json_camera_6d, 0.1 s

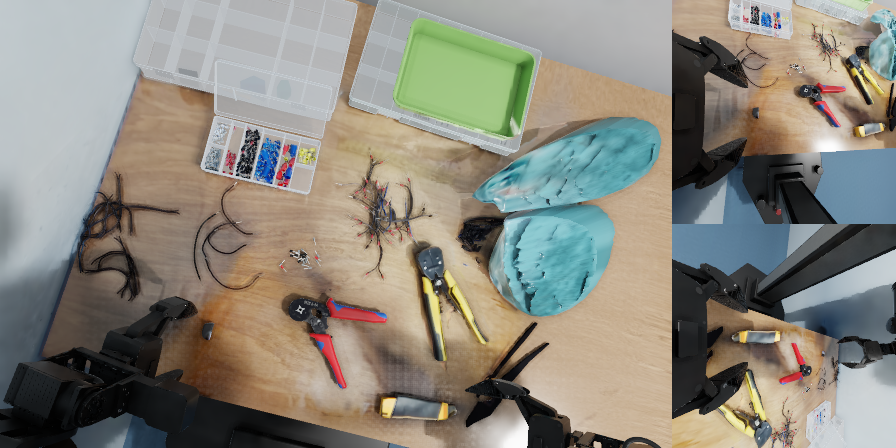R 205 324 765, -80 0 60, 12 -98 15, 92. L -231 185 734, 28 3 96, -25 97 5, 92. Camera 843, 10 -15 -98
{"right": {"position": [0.205, 0.324, 0.765], "rotation": [-0.590, -0.192, -0.784, 0.115, -0.981, 0.153], "gripper": 0.092}, "left": {"position": [-0.231, 0.185, 0.734], "rotation": [0.927, 0.249, -0.280, -0.246, 0.968, 0.046], "gripper": 0.092}}

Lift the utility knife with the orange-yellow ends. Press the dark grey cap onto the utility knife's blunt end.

{"right": {"position": [0.195, 0.324, 0.771], "rotation": [-0.590, -0.193, -0.784, 0.116, -0.981, 0.154], "gripper": 0.074}, "left": {"position": [-0.229, 0.184, 0.741], "rotation": [0.926, 0.245, -0.286, -0.251, 0.968, 0.016], "gripper": 0.072}}
